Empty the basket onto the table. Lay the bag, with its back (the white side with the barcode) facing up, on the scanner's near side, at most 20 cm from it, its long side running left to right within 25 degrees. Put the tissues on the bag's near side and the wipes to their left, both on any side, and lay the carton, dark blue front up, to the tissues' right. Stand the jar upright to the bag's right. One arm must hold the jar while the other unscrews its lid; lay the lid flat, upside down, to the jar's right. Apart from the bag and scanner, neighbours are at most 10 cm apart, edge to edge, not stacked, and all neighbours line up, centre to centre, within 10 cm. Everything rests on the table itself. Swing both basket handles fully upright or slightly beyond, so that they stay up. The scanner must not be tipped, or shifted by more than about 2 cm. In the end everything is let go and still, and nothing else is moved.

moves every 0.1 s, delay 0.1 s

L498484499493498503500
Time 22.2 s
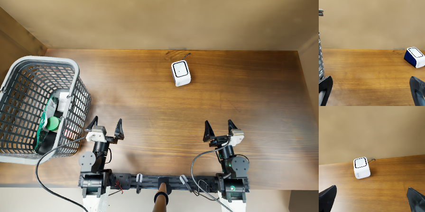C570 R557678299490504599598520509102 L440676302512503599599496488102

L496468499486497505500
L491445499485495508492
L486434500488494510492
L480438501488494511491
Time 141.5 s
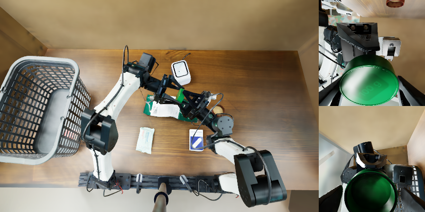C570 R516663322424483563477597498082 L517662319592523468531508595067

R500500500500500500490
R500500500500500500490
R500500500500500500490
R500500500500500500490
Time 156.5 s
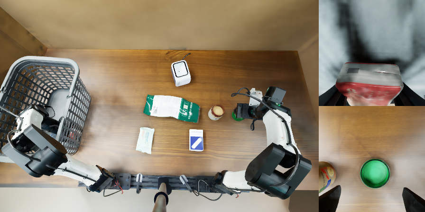C570 R599705318503595532599501490089 L386717290520598492535501594055

L498499501501500501490
L499499501500500500490
L499499501500500500495
L499499501500500501495
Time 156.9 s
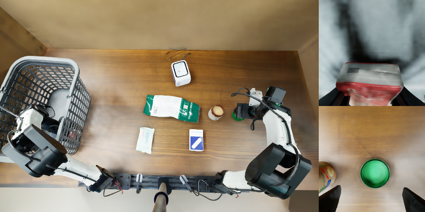C570 R599705318503595532599501490089 L386717290520598492535500594050

L498499501501500501495
L499499501500500500505
hold
L499499501
L498499501
L498499501
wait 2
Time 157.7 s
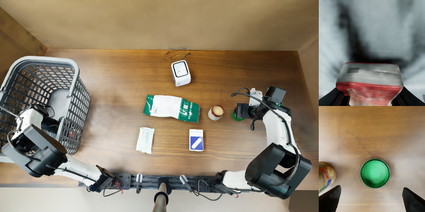C570 R599705318503595532599501490089 L386717290520598492535500594050

hold
hold
L499486501
L498472502
L492453506505504505500
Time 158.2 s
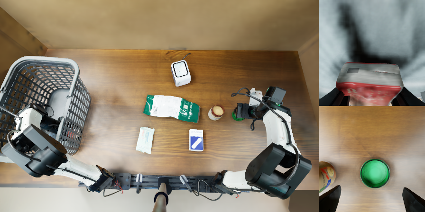C570 R599705318503595532599501490089 L386715290521597492535501594050

L487441508509507510500
L484429510513511515500
L482426510515513517500
L485427509514514517500
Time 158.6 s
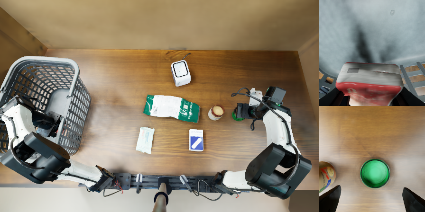C570 R599705318503595532599501490089 L381696294512599500541495591050

L488429508513515516500
L492429508512516516500
L496428508512516517500
L503428508513516518500
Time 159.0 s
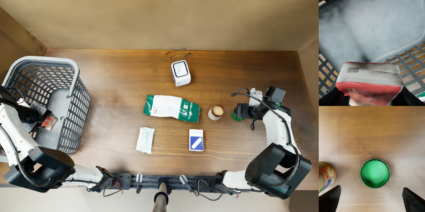C570 R599705318503595532599501490089 L377673298496599515555489583050

L510429509513517518500
L521434508512518517500
L529439508511519516500
L537456506508518513500
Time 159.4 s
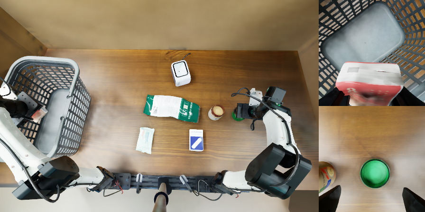C570 R599705318503595532599501490089 L380651301483593531571489570050

L541469504505516510500
L542479501503513509500
L529488499501508506500
L529497496499507505500
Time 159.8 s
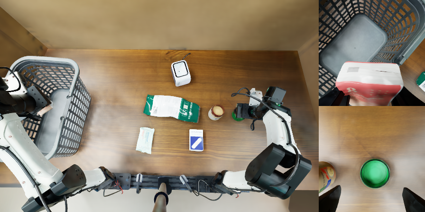C570 R599705318503595532599501490089 L393639304481588544584492554050

L532504496496507504500
L540507496495508504500
L528505494497504503500
L527509492496503502500
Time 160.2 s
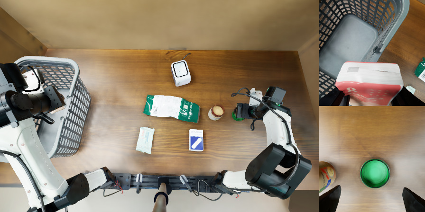C570 R599705318503595532599501490089 L406639305483587546591496542050

L530514492494503502500
L537518493494505502500
L526515492495502502500
L524516492495501502500
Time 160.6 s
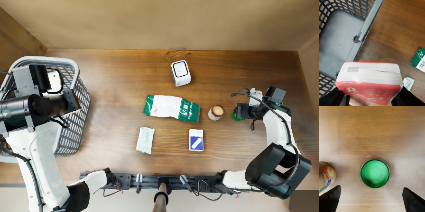C570 R599705318503595532599501490089 L418642304486589543595499532050

L526518493494502502500
L532522493493504502500
L522518493494501502500
L521519492494500502500
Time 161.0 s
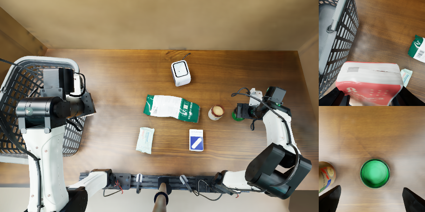C570 R599705318503595532599501490089 L429647303489591539597502523050

L524521492494501502500
L529525492493503502500
L520520493495501502500
L520520494495501502500
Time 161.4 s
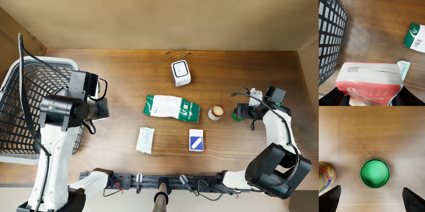C570 R599705318503595532599501490089 L439653301491594534599505514050

L524523495494502503500
L529527495493504502500
L521524498494501502500
L521525498493501503500
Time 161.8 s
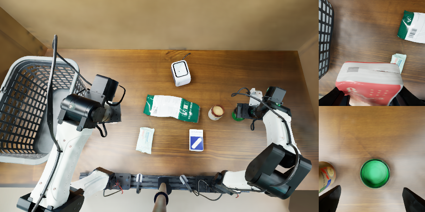C570 R599705318503595532599501490089 L449658300493595529600506506050

L525527497493502503500
L530531496492504503500
L520526496493502503500
L521527496493502502500
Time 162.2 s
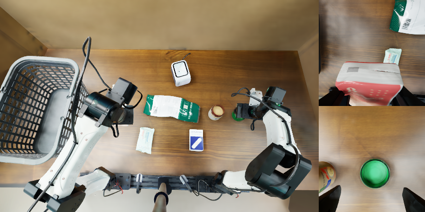C570 R599705318503595532599501490089 L458665299493597523600507498050

L525528495492503502500
L531533494490505502500
L524528494491503501500
L524528493492503501500
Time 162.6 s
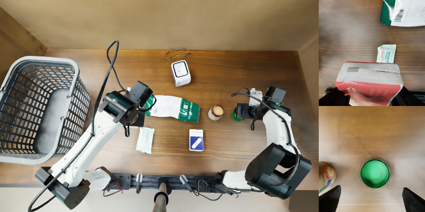C570 R599705318503595532599501490089 L467672298493598517599509489050

L527529492492504501500
L531534491490505501500
L523529492491503502500
L522528491491504502500
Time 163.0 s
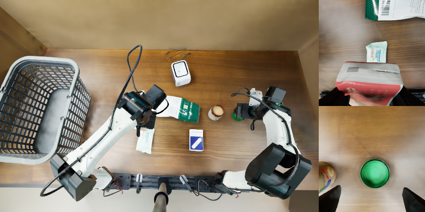C570 R599705318503595532599501490089 L477679297494599511598508481050

L526529492491505501500
L531533492490506501500
L524527493492504501500
L525524494493505500500
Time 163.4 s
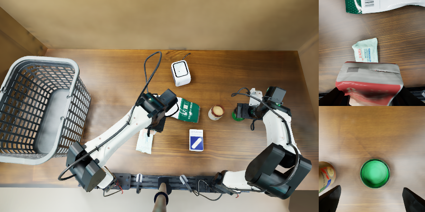C570 R599705318503595532599501490089 L485688295492600503596509473050

L528524495493506500500
L533529495491508500500
L525525494492506500500
L524525495492507499500
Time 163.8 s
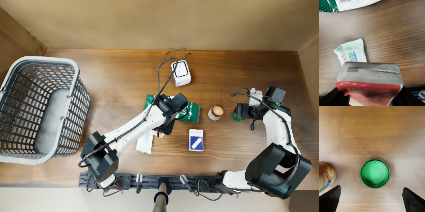C570 R599705318503595532599501490089 L494696293491599496594507466050

L526527495492509499500
L530533495491511499500
L522528493492509500500
L517527495493507500500
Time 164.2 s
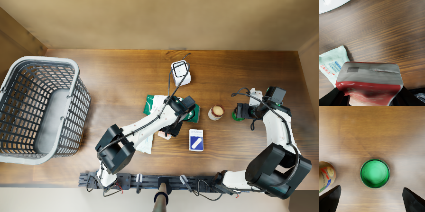C570 R599705318503595532599501490089 L502705292490599489590504457050

L514526497494506499500
L513528497494506500500
L509525495494506501500
L506521496496504500500
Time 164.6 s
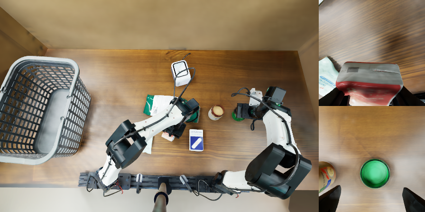C570 R599705318503595532599501490089 L506713292489598484588502452050

L504518497498502499500
L501516496
L497515493497501502500
L494517491496501503500
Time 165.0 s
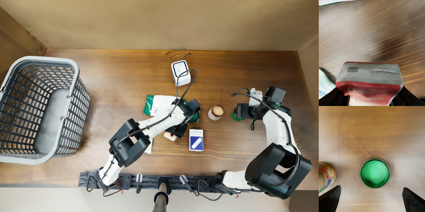C570 R599705318503595532599501490089 L509716293492598485587499450050

L494518492496500503500
L494519491496500503500
L494520491496500503500
L493518492497500503500
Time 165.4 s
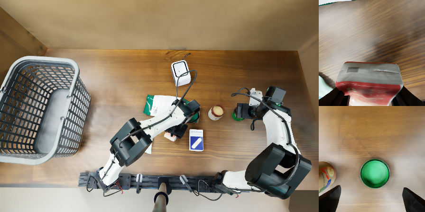C570 R599705318503595532599501490089 L509719293492598484586499450050

L493515492497500504500
L493512492497500504500
L493511492497500503500
L494511492497500503500
